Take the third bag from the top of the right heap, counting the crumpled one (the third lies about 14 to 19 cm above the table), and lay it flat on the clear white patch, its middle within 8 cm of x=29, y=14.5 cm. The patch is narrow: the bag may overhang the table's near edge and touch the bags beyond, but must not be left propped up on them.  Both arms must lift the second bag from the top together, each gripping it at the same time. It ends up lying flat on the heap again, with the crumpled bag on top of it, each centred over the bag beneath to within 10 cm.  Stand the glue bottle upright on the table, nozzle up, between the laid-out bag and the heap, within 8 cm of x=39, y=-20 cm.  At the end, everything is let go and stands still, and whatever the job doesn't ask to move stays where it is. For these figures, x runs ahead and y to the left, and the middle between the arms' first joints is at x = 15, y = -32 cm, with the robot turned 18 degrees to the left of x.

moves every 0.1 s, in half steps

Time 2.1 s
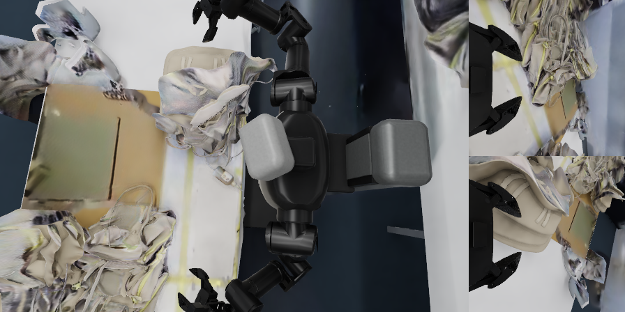C579 R458739425451584477458500591093e554716408 L444772174428559535542497591093e554760196

R505498506506502499500 L499500508498504500500
R509496513512502499500 L498498516498506502500
R521492528526504495500 L498498536494514505500
R532488539538508494500e539468506 L496498553493520507500
R543482544549508493500e551462505 L495498569489526509500e525492493
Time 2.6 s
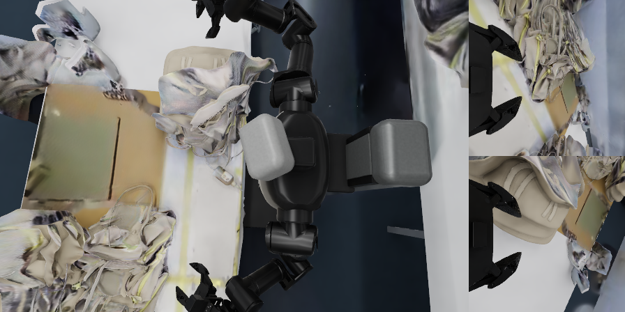C579 R463736432452588498462481591093e559713408 L443771182429558540552504586093e555759196

R554482549557506488500 L494496575487530509500e527488487
R558484548559506488500 L498498579487530509500
R559486542557504488500 L496496579487530509500
R562488537557502486500 L499498581489530511500
R564488535557502486500e561466487 L499498581487530511500
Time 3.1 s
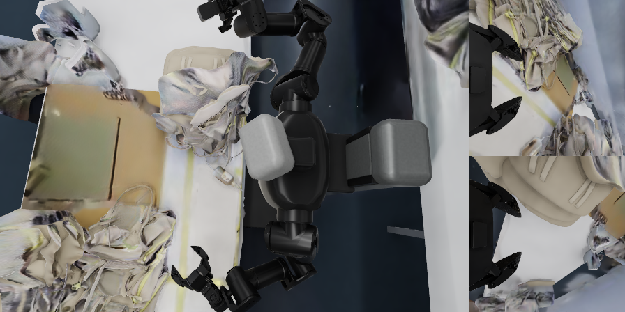C579 R475731444461582542463444574093e570709407 L442770199435557550569517570093e559758195

R567492527557500484500e567462483 L499498581487528513500e518486480
R571492521556498482500 L499496581487528513500e515484474
R572496512554494480500 L505500580487528513500
R575500506554492478500 L505500582488526515500
R580504495552488476500 L507500582490526517500
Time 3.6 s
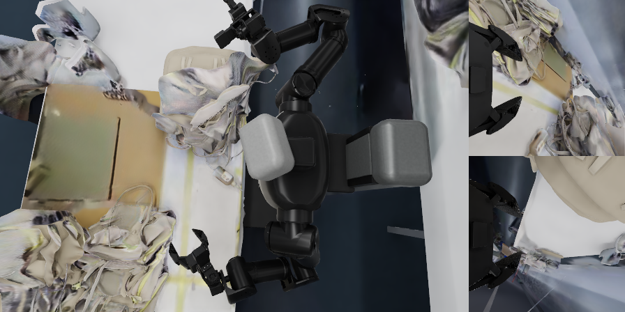C579 R493725450467550580451419531093e589699399 L441769221441554560581536547093e563756192

R581508487547486473500e591478434 L507498584490526517500
R584510477545484471500e596472419 L509500580490524519500
R581510471543482473500 L511500583490524521500e509492489
R584516463539480472500 L515502581492522523500e515490490
R586518456537480468500 L519504580492520523500
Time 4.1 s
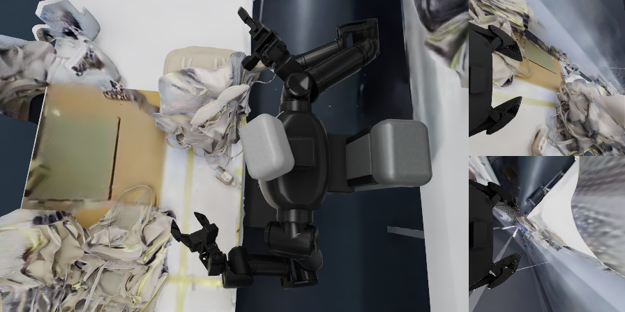C579 R512724443460520589433427486093e611688378 L443768241443548567579556527093e565755191

R587522448533480468460 L521506578495520525460
R584526443529478473460 L521504578497520526460
R585536432524476477460 L522506574497520525463
R585542426520474480475 L524504576499520526479
R574554418507470489490e488440485 L524502574499522528493
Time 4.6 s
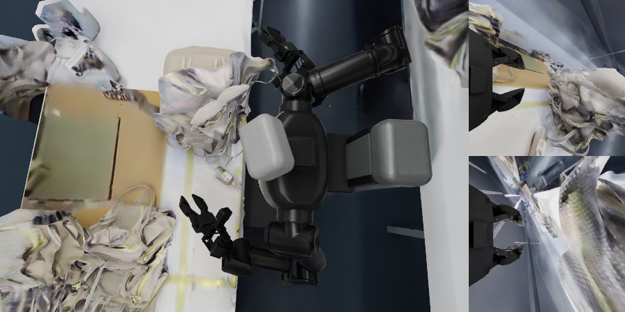C579 R527727428443506582429447454049e618671358 L447767258444537574567573513052e567754192

R561560411496468496500e481452512 L526506572501522526500
R540570409480468502500 L523502568501522526500
R529568414471472509500 L523502568501524528500
R509564419463472514500e484476518 L523500566503524528500
R502560423460472516500e487482511 L525502564503524528500
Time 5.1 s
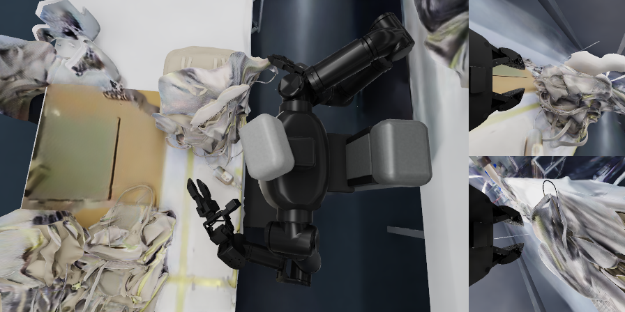C579 R536743406421513560448433447046e613663364 L453767275452523585547588502051e562755191

R495548434462474518500 L527500563503526530500
R489550437460474518500 L527498561505528530500
R483550437458474521500 L524498558505528528500
R481550438458474523500 L522498558505526528500
R477550438460472524500 L523498562505526528500
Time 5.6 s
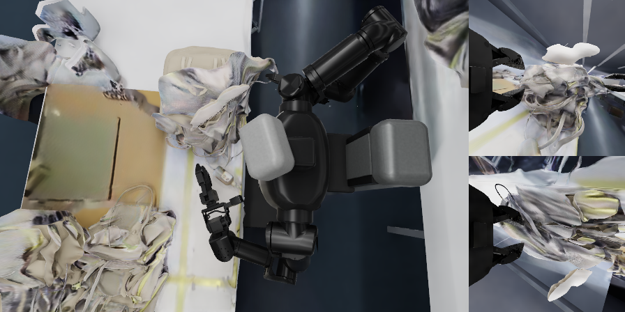C579 R532756386406513531477407471046e610666373 L461766292472508596520598498051e549759193

R475552438460472524500 L523496566507526527500
R472548445464474522500 L519494566507524523500
R468544447468476520500 L515494567504520520500
R463534460476482517500 L508494559503514514500
R463526470479486512500 L506494552503510510500
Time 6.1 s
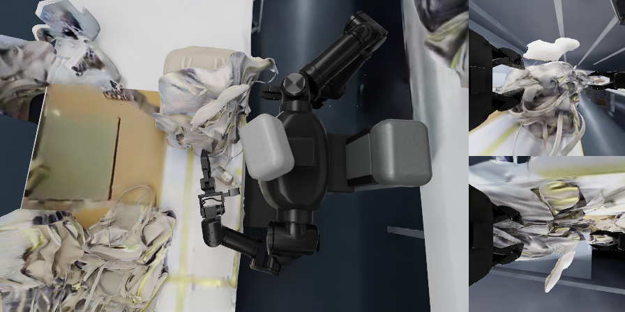C579 R526766374401503511496400494046e607682383 L465766306487501599502600499051e538762199

R468514483489492507500 L502496536503506506500
R475506493496496504500e506520495 L501496524
R486504498e509508489 L499498512
R494500503 L501498506e497498492
Le497496490
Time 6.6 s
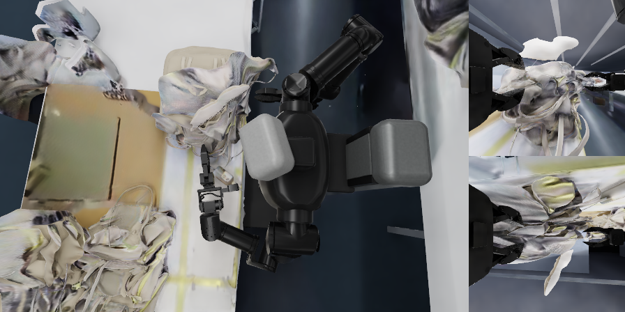C579 R521768372400500507500400500046e607686384 L465766312489500599500600500051e535763202

hold
hold
hold
hold
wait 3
R490502499 L500500504500500498500
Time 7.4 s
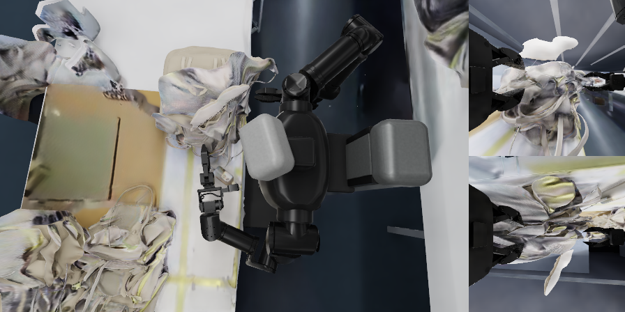C579 R521769372400500507500400500046e607687384 L465765312489500599500600500051e534762202

R478502500 L499500508
R456500503 L496500519499500492500
R440500504 L495500527499500488500
R442498502 L497500526499500490500
R452496501 L497500525499500492500e488498501
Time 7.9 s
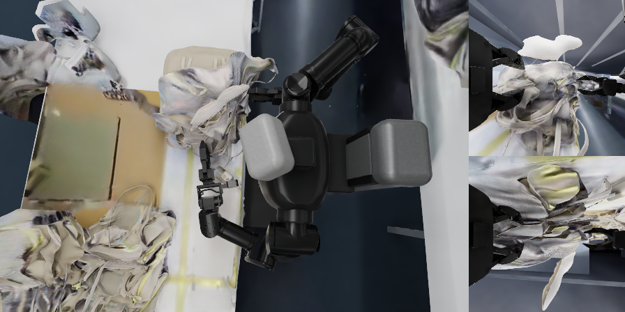C579 R510769373400501507499400499046e606690386 L464765316489501599507600500051e533763204

R470498501 L498500516499500494500e487496493
R480498500 L503504510
R490500501500500500460 L503504506
R492498501498500500460
R494498501498500500463
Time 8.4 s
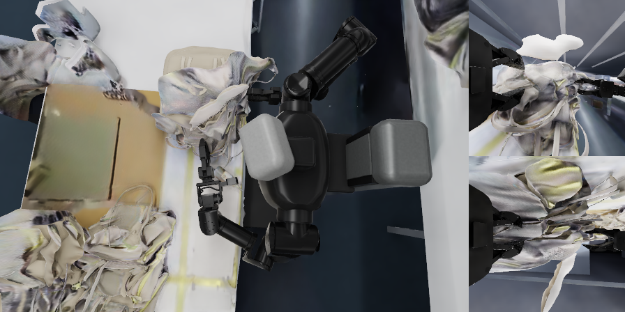C579 R507770373400501507499400500030e605692387 L464765318489502599509600499051e532763203

R496496498500500502471
R498496498500500502471
R498496498500500502471
R498496498
R498496498
R498496498
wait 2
R500488500500498496490
R500480500499498494490
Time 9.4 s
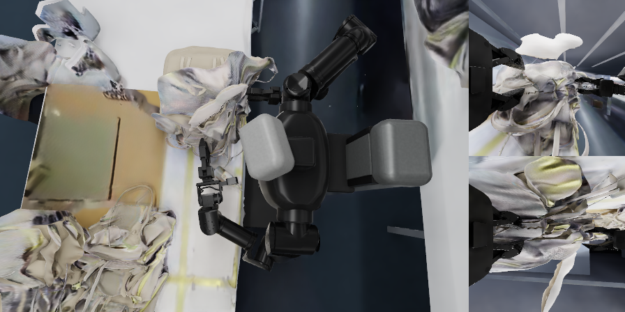C579 R506769373400501507499400500030e605691387 L464765318489502599509600499051e532763204

R500472500499500490490
R500468500498500486490
R500474502499500490490 L497500506
R502484502501500492490 L495500513e487496495
R502494502 L493500529e480498504
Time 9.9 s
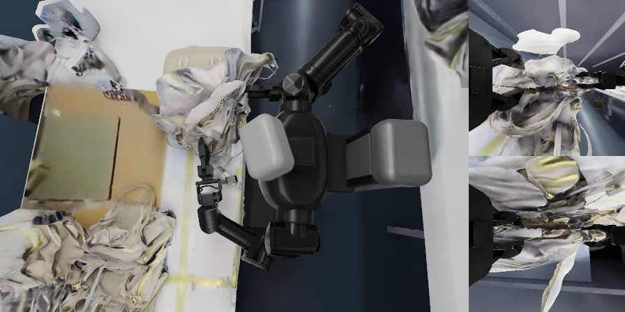C579 R505763373401509506491400501030e603679388 L463765320489502599509600499051e531763204

L496500539
R502502502 L497498543
R502502502 L496498539
R502502502 L497500525
R502502502 L500498514e483496492
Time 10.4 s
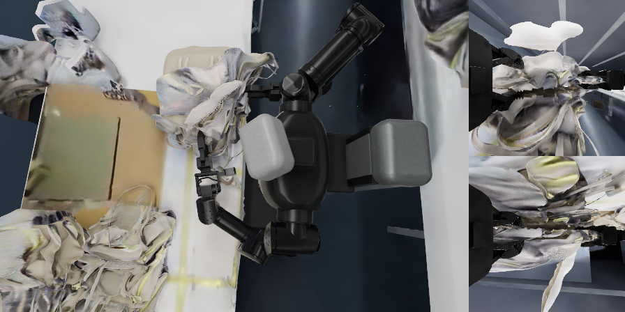C579 R506762373401510506490400500030e603678387 L462765328489502599509600499051e527763209

L499502506500500498460e484494482
L504506502500502500460
L504502500502502500460
R502502502498500500473 L504492500502502500472
R500502500498500500473 L504492500502500500473
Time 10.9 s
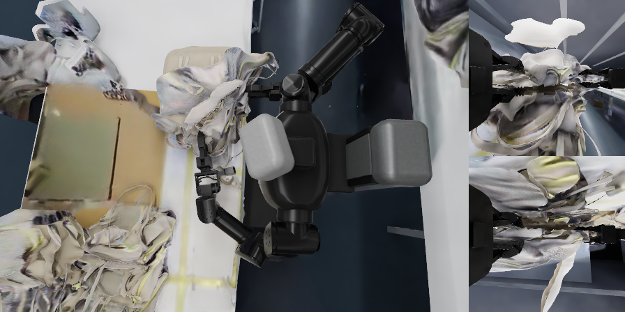C579 R506762373401510506490400501028e603678387 L462767329489503599510599498028e525762207

R500502500500500500473 L502492500502500500473
L502492500
L502492500
L502494500
L502494500
R500494500 L502486500502500502490
R500488500500500502490 L502478500
R502470500501500506490 L502456502503500506490
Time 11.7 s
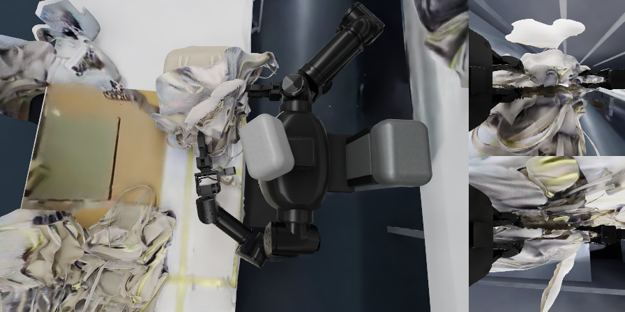C579 R506760373401509506491400501028e603677387 L462764329489503599509600498028e525762206

R502456500501500510490 L504440502503502510490
R502446500501500510490 L504428502501502512490e486494485
R502444500501500510490 L502426502501500512490e484492484
R502452502501500508490 L504436502501500510490
R502462500501500506490 L504450502501500508490
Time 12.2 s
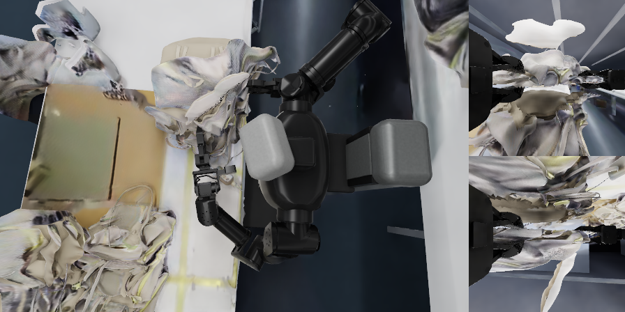C579 R506749373400501506499400500028e604670384 L462750329489501599501600499028e523761204

R502474500 L502466502
R502484500500500504490 L502476502
R502494500 L502488502
L500494502
hold
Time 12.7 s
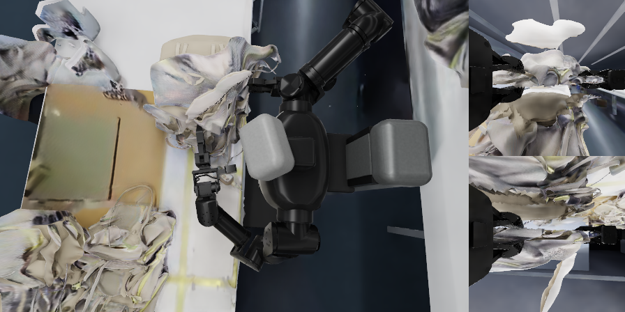C579 R506746373400498506502400500028e604668383 L462745329489501599499600499028e523761204

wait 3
L500498502500500502523
L500498500500500502523
L500498500500500500520
L498506500498500500509
L498508500
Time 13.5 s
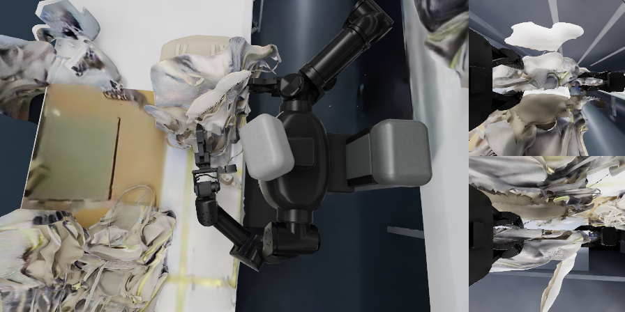C579 R506746373400499506501400500029e604668383 L463744329490499599498600501050e522761204

L498508498
L498506498
L498506498
L500510480
L502512462
L507508419
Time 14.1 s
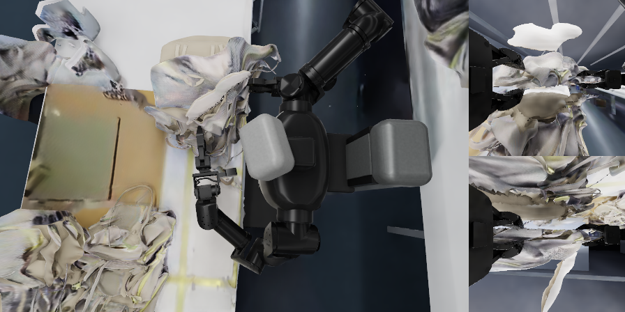C579 R506746373400499506501400500029e604668383 L463745324490500599498600500050e524760200

L512502386
L506554403
L501604437
L499638474497498494500
L497638490499498494500
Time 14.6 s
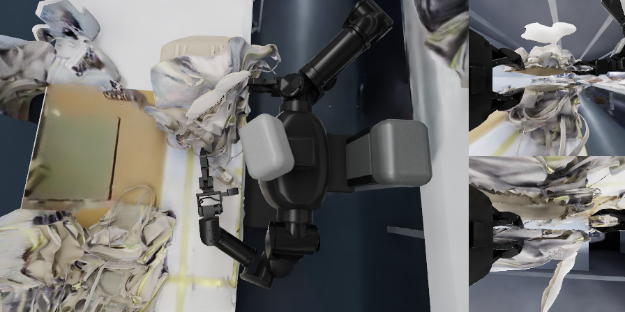C579 R506746373400498506502400500029e604668383 L464761307489500599497600500050e530757189

L501614506
L501594512
L498556514
L500534514
L497510508
